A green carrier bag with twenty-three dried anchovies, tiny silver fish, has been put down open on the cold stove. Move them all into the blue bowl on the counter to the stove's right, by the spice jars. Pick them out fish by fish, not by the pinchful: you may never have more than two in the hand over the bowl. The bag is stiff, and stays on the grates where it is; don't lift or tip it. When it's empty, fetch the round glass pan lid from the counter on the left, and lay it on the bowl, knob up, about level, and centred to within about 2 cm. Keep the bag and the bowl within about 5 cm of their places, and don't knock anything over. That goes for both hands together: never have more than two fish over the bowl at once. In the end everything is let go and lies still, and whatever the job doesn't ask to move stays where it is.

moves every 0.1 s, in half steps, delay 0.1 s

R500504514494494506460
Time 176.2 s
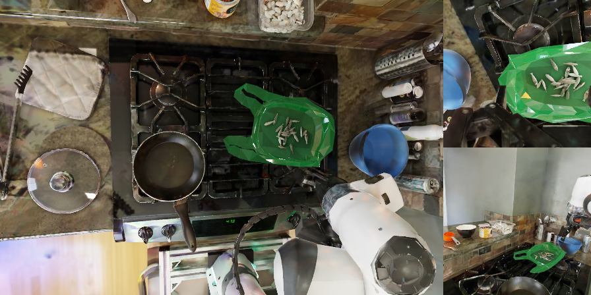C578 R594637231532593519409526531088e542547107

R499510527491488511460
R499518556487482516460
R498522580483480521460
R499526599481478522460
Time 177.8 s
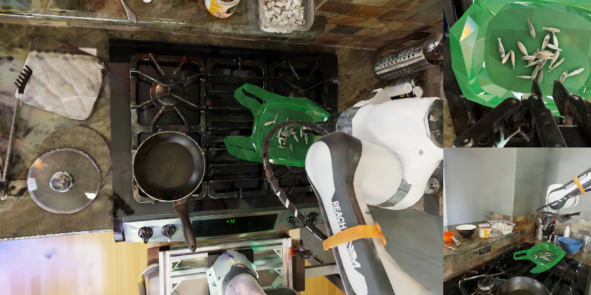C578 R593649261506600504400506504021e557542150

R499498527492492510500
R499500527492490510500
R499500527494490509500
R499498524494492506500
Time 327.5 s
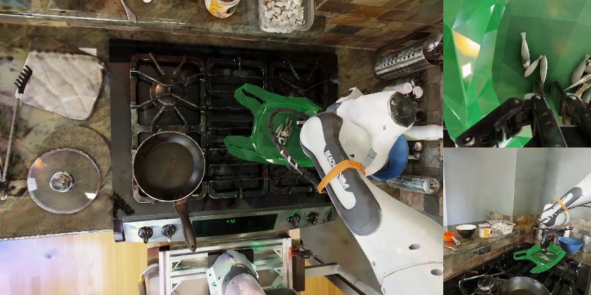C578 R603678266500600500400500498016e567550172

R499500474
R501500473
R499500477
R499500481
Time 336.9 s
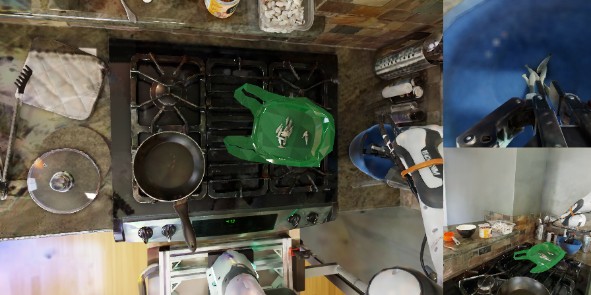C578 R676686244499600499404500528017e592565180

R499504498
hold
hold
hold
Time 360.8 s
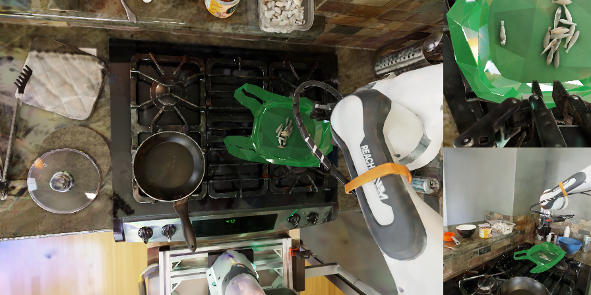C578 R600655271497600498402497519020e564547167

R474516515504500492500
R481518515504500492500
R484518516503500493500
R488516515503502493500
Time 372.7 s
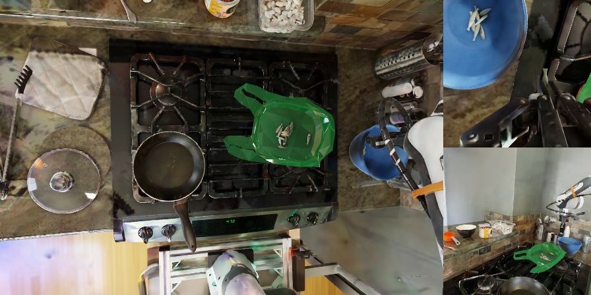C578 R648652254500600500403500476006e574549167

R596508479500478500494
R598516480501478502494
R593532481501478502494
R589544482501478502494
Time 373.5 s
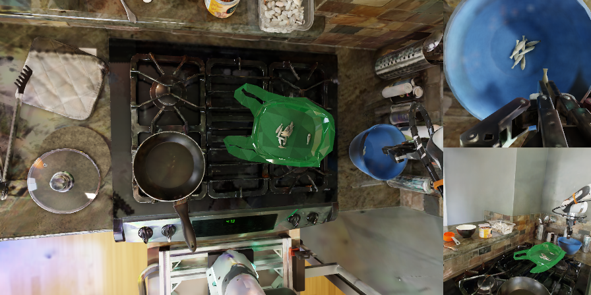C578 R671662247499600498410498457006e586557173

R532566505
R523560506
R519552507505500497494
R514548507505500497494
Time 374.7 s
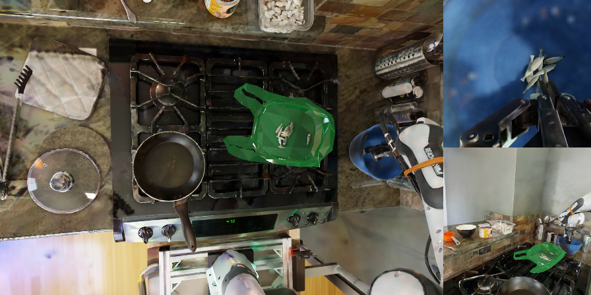C578 R675684247498600497410497456006e593565179

R508518504507500496494
R507514503505500497494
R506508501
R506504501505500497514
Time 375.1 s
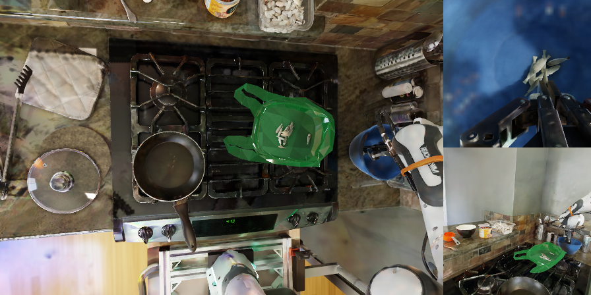C578 R675686247499600497410498456006e594566180

R506502501505500497510
R506502501505500497510
hold
R499502496
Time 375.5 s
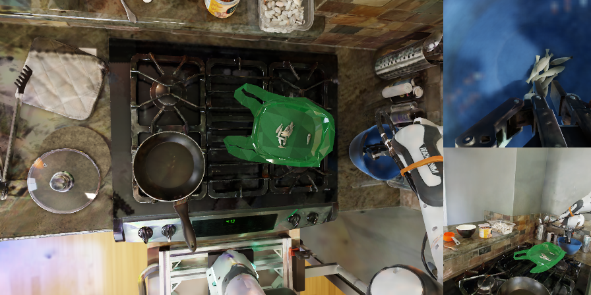C578 R676686248500600499410499456016e594566180

R498500497
R498498497
R496496498
R496494498
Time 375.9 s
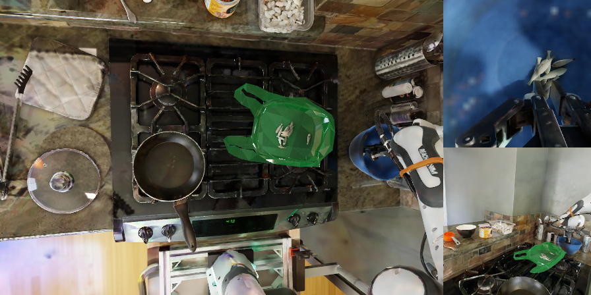C578 R676687248500600500410500456016e595566180

R498494497
R498494497
R498496497
R498496497
hold
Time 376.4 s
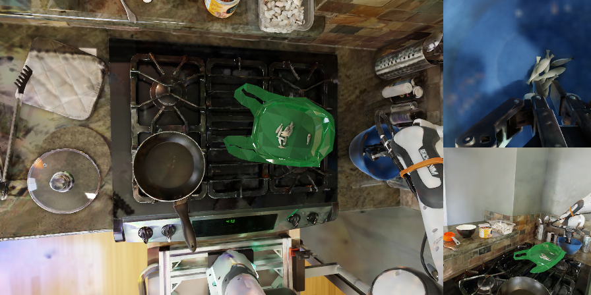C578 R676687248500600500410500456016e594566179

hold
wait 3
R503486501
R503472501
R502432499
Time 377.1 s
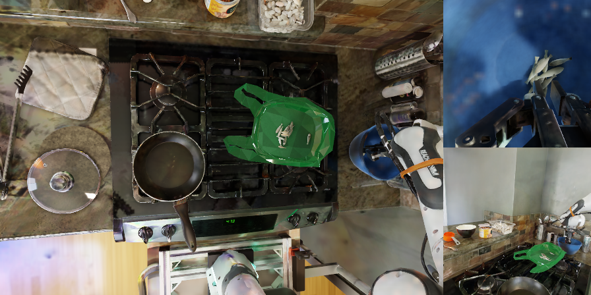C578 R675686247500600500410500456016e594565179

R499396498
R488370496498494501500
R482356495497490502500
R465374495497482502500
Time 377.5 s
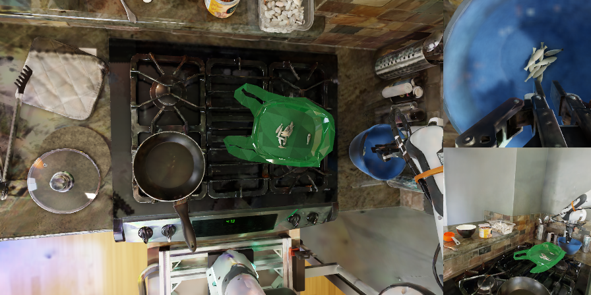C578 R675673248501600501411501455016e590561175

R453396495497478502500
R435426496496474501500
R421448493494472502500
R407468490494472502500
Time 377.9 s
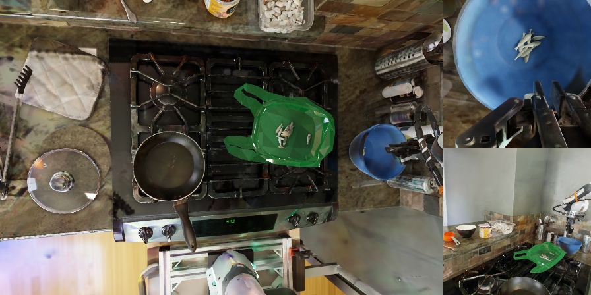C578 R669656249500600502416501446016e584554170

R401478489496472501500
R397488487496472501500
R397492487497472499500
R400496487497472499500
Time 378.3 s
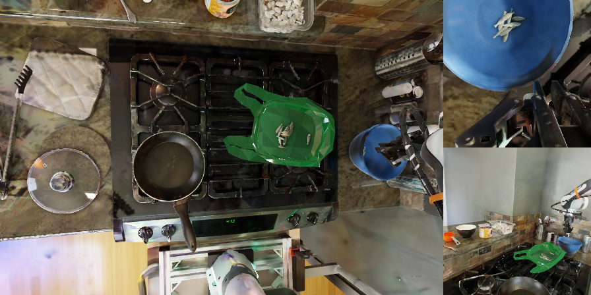C578 R654653249499600501425500434016e577549165

R402498491498472497500
R403500492499472496500
R405500494499472496500
R405500494501472497500
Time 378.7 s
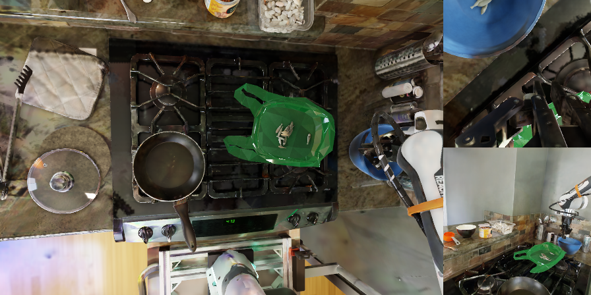C578 R639653248498600499435498424016e570546160

R406498493502472496500
R409498494502472496500
R407496495502472496500
R408496496502472496500
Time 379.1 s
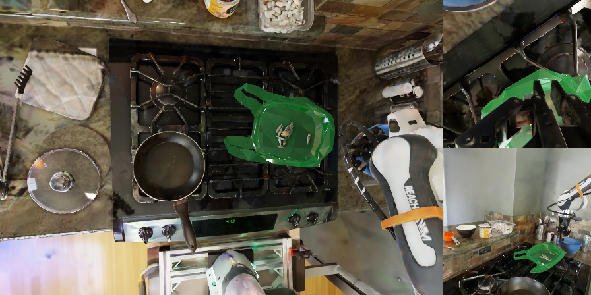C578 R624653248499600499447498415016e564543155

R407496497503472498500
R408498499503472498500
R408500499502472499500
R407506502502472499500
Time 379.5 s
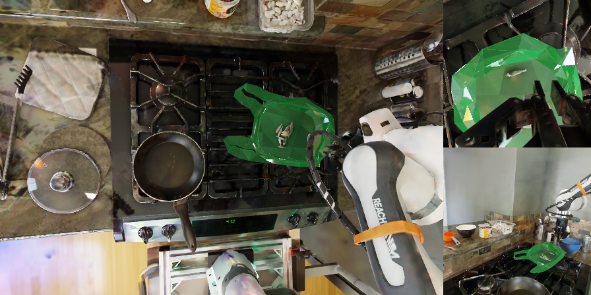C578 R609654247500600499460499408016e558542150

R411508504503474501500
R436506505504482499500
R446510505504484499500
R453510505504486502500
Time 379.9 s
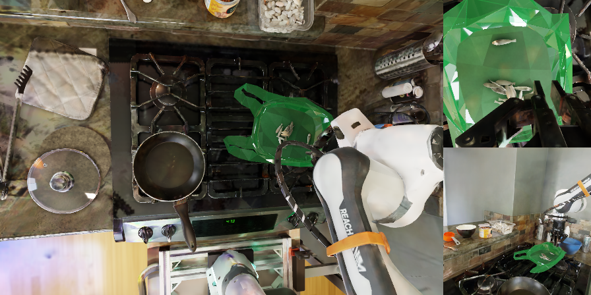C578 R597656246501600498472498404016e554541147

R454512507504486502500
R458510509504488502500
R469506511504492502500
R473504511504496502500
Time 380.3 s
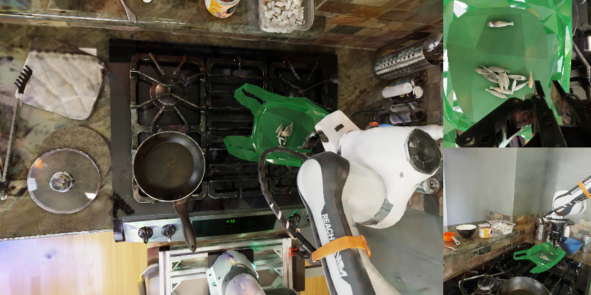C578 R591658246501600498480498402016e553541146

R479504512
R479504512
R477504513
R477504513505500504500
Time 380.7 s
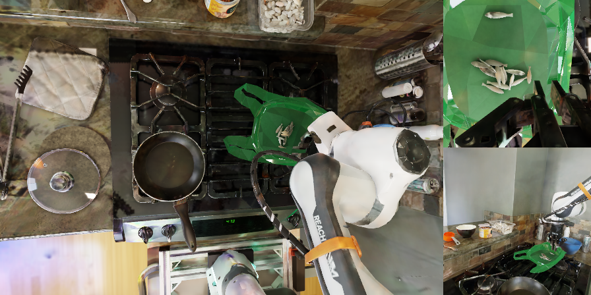C578 R588660245502600498482498402016e552541145

R476506514
R477502513
R482500512
R487496513
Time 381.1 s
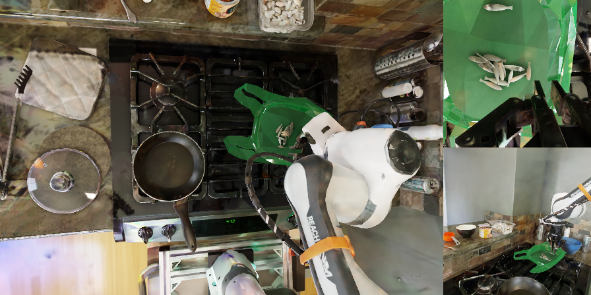C578 R586661245502600498483499401016e552541145

R490494514
R490494514
R490494514
R493494512
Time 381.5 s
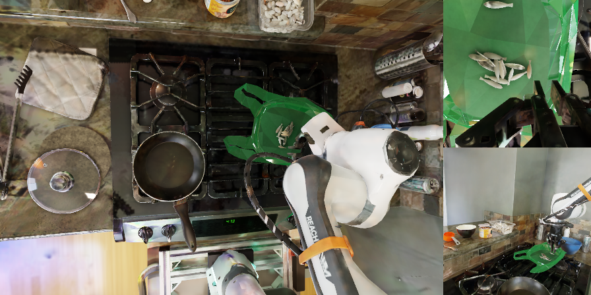C578 R586661246501600499483499401016e552541145

R496494508
R499496506
R501498504
R502500503
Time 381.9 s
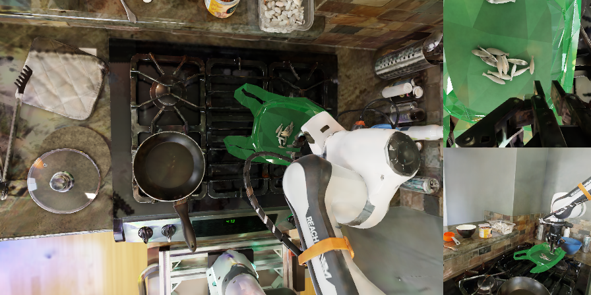C578 R585661247500600500482500402016e552541145

R502500503
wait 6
R512508499
R525512498
R539532498
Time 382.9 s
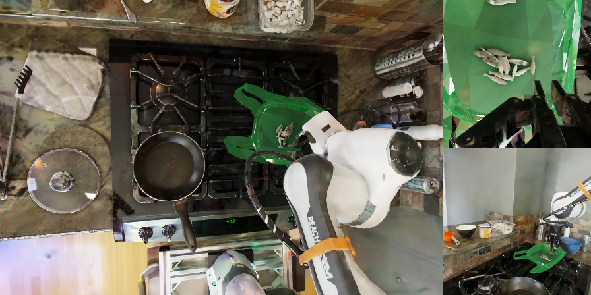C578 R585660247500600501481501402016e552541145

R552548499499500498500
R545566499
R537572497
R525558498
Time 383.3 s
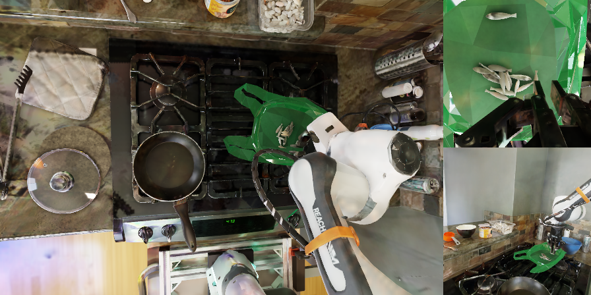C578 R590666247499600501478500402016e555541149

R518552495498494497500
R514544493498494497500
R513534491499494496500
R513524491499494496500
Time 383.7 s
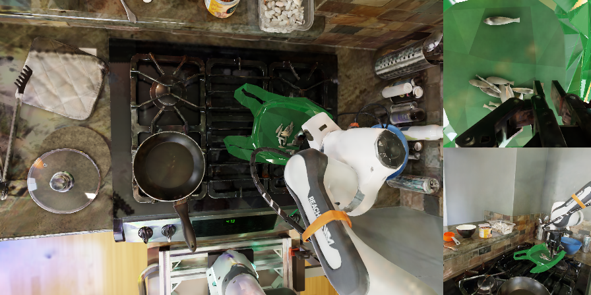C578 R591674248498600500478499402016e558542155

R515514490499496496500
R514508488499496496500
R514504488499496496500
R512508489501496494500
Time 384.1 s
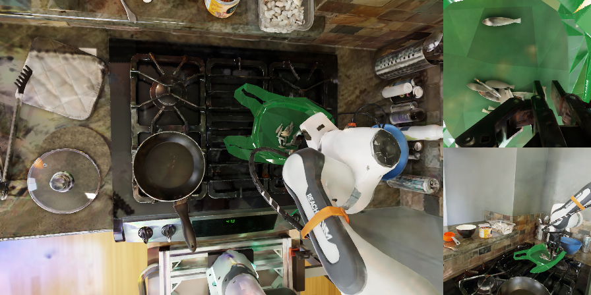C578 R591675248498600499478499402016e559543156

R512512489501496494500
R509514489
R506514491
R507512493
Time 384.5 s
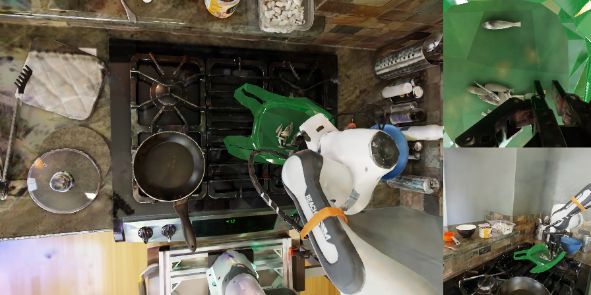C578 R592676247499600500479500402016e559543156

R507510493
R501508494
R494506494
R492504496
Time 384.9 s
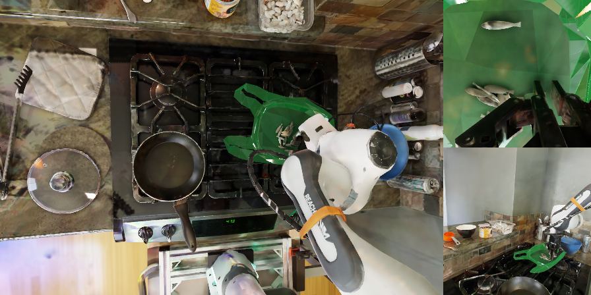C578 R592677247499600500479500402016e559543157

R488504496
R483504497
R483504497
R488504496
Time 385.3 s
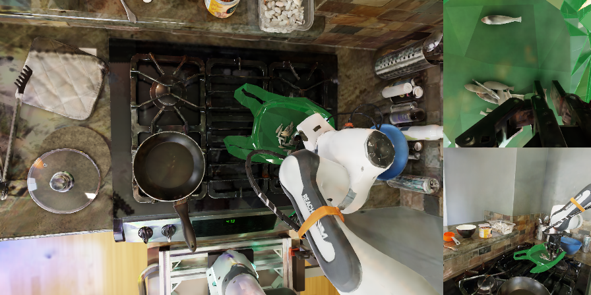C578 R590677248499600500480500402016e559543157

R492502496
R496502493
R497502495
R497502495
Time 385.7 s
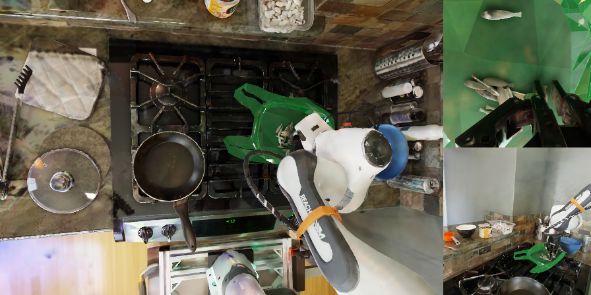C578 R590678248500600500480500402016e559543157

R497500495
R499498496
R499498496
R499498496
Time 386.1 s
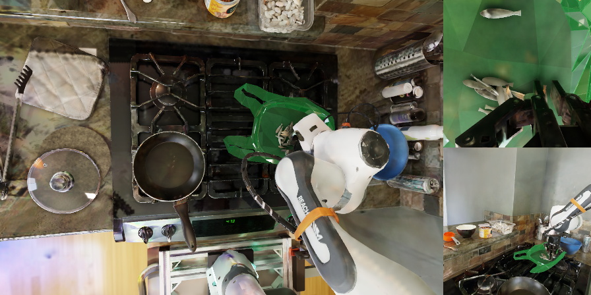C578 R589678248501600500480500402016e559543157

R499498496
hold
hold
hold
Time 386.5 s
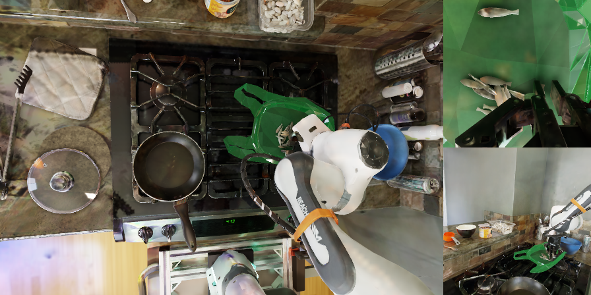C578 R589678247501600500480500402016e558543156

hold
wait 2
R501498502500500500484
R501498502498500501484
R501500502498500501486
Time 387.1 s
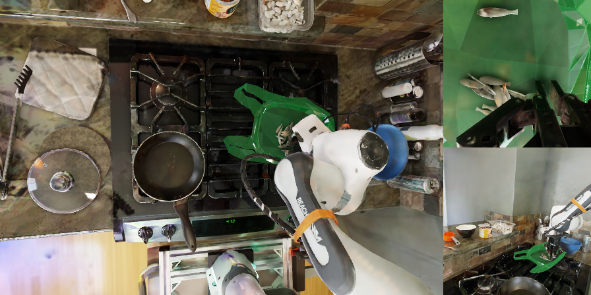C578 R589678247501600500480500402009e558543156

R501500502498500501495
hold
hold
hold
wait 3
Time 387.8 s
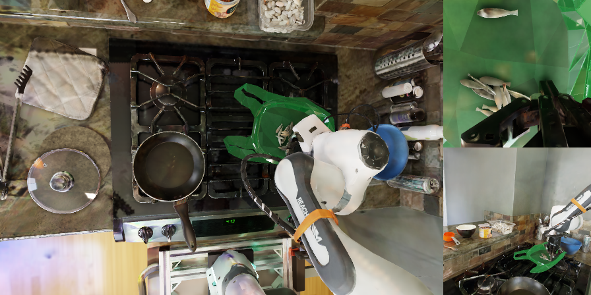C578 R589678247501600500480500402004e558543156

hold
R500492500
R500484500
R500460500
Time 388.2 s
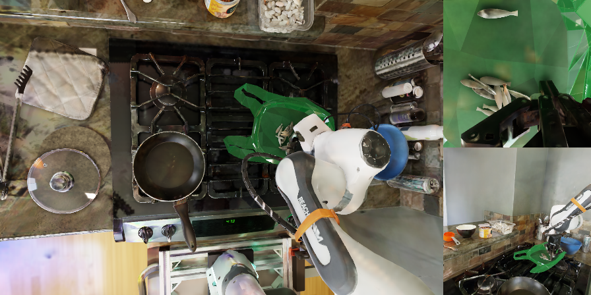C578 R589677247500600499480499402004e558543156

R500440500
R502412499
R506394498
R514392496
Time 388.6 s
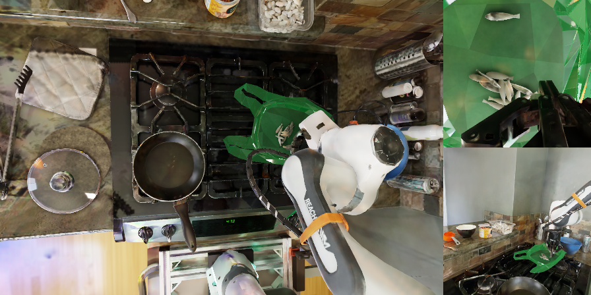C578 R590669248501600498480498402004e557542153

R523396494
R517432493
R508464494503498505496
R498490497503496505496
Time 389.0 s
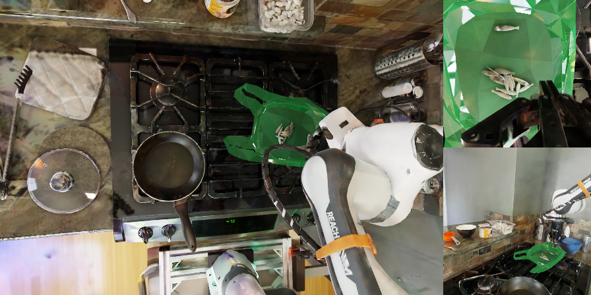C578 R594655247502600498479499402004e554541146

R492500498503496505496
R492502498503496505496
R492502498503498505496
R492502498
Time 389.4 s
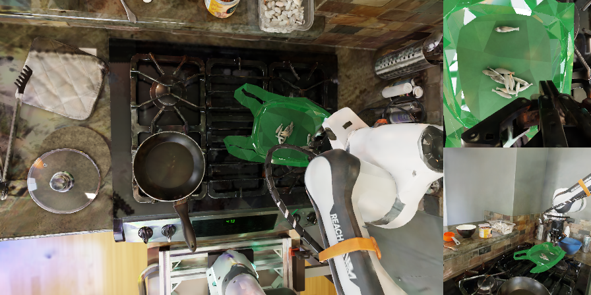C578 R594654247502600499480499402004e553541145

R494502499
R496502498
hold
hold
